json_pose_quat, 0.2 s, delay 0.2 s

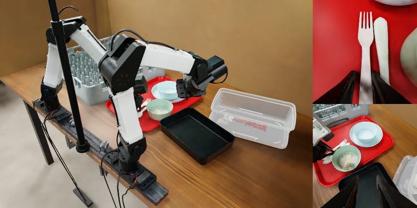R 323 -231 184, 44 59 -68, 80 -61 -1, 32. L 271 -4 19, 48 8 -87, 16 -99 -1, 29. Camera -364 -705 711, 60 55 -58, 67 -74 0
{"right": {"position": [0.323, -0.231, 0.184], "rotation": [0.184, -0.821, -0.404, -0.358], "gripper": 0.032}, "left": {"position": [0.271, -0.004, 0.019], "rotation": [0.024, -0.965, -0.075, -0.252], "gripper": 0.029}}

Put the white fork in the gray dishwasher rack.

{"left": {"position": [0.273, -0.004, 0.018], "rotation": [0.025, -0.965, -0.075, -0.251], "gripper": 0.016}}
